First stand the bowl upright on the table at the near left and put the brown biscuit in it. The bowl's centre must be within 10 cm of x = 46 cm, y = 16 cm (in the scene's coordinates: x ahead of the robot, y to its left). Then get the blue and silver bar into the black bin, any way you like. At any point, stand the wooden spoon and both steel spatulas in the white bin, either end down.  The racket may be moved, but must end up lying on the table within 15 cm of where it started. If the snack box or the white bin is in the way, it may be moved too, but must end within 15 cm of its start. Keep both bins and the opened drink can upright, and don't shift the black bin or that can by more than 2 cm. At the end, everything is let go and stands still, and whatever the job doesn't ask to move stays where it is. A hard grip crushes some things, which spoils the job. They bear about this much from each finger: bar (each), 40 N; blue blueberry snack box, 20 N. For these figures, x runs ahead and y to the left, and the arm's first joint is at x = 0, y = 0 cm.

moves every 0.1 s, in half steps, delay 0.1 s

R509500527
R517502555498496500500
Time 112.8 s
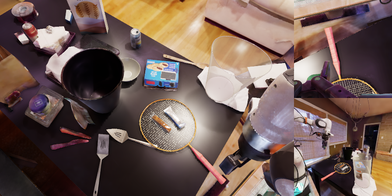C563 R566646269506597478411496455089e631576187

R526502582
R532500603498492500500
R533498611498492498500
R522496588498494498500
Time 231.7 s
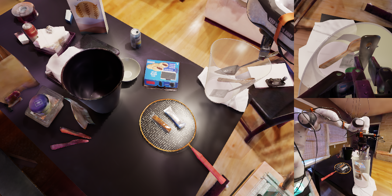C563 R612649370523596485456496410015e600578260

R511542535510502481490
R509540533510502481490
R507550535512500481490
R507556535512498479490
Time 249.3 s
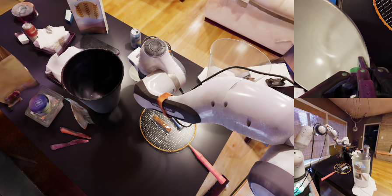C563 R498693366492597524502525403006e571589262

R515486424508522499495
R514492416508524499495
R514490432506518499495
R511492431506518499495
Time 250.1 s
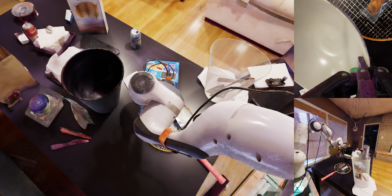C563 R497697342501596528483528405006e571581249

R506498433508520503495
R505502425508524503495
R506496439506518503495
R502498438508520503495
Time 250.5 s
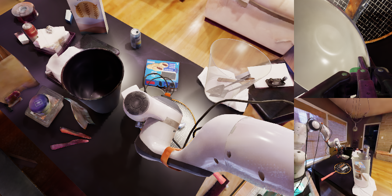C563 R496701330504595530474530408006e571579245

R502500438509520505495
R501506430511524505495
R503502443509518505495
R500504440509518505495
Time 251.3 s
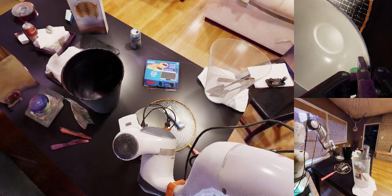C563 R493709307509594534456534417006e570578237

R497508444509520505495
R496514438511524505495
R497510450509520505495
R497514448510520503495
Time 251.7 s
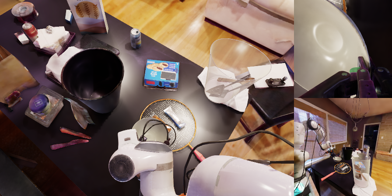C563 R492712296509593536447535423006e568578234

R497518448510522503495
R494526440512524503495
R496520456510520501495
R493522452510520501495
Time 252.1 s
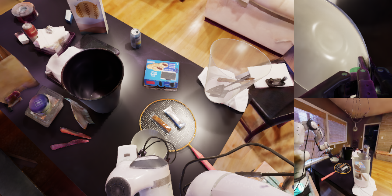C563 R490717284510592538438536430006e566578230

R493522450510522501495
R493524444512524501495
R494518456510520499495
R492520463510518499495
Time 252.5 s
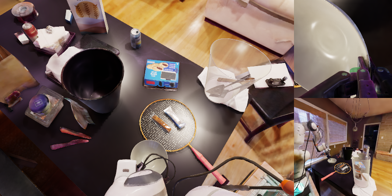C563 R489722274512591539431536438006e563580227

R492516475510516499495
R490516481510516499495
R489512487510512497495
R487510491508510497495
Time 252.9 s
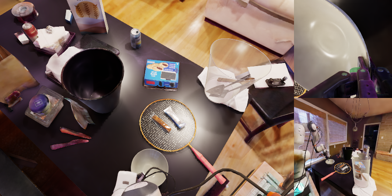C563 R489726266514591540426536444006e560582224

R488502501508508497495
R491502509508506497495
R493502513506506497495
R493506513506504495495
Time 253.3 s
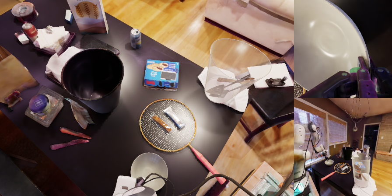C563 R488729264514590541424536446006e558583223

R493508513506504495495
R491510511506502497495
R491506511506502497495
R491504511
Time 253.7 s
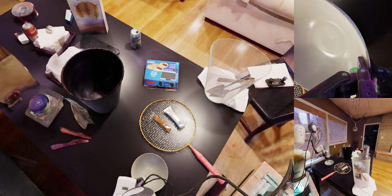C563 R489730264515590541424537447006e556584223

R491504511
R491504513
R491504513
R491504511504502498527
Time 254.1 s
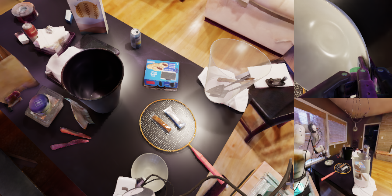C563 R489731264516589542423538448006e556584223

R493502511502502498527
R495500511502500500526
R503498506500500498517
R506498501500500498508
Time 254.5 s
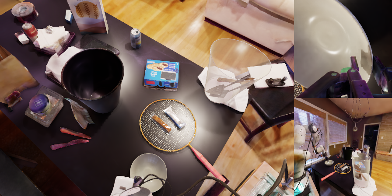C563 R487731265516589543423539449029e554586223

R506496497
R504496496
R504498496
R504498498
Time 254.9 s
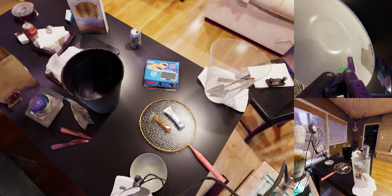C563 R487731265517589544424539449033e554586222

R504498498
R504498498
R504498498
R504498498
R504498498
R504498498
R502498500
R502496500
R502496500
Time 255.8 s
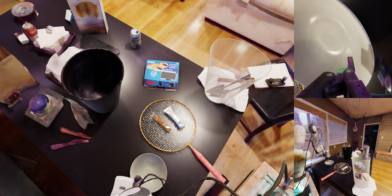C563 R487731265517589543424539449033e554586222

hold
hold
hold
hold
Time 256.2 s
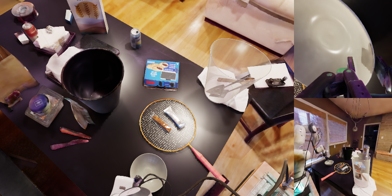C563 R487731265517589543424539449033e555585222

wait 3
R497474492
R493446485498500502500
R501414512490500503500
R512394539482498504500
R525410568478496504500
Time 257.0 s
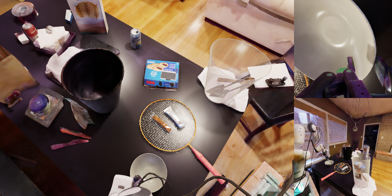C563 R487724266516590541423538448033e559582223

R534432585478496506500
R538458587480496506500
R526482560484496505500
R521498556484496505508
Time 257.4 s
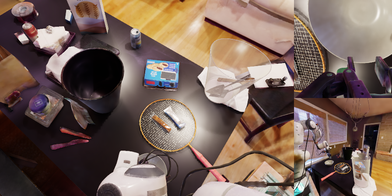C563 R492713279515594531423531444033e569577229

R522508560484496505508
R525510574485496507507
R520510564489496507500
R522514566489496507508
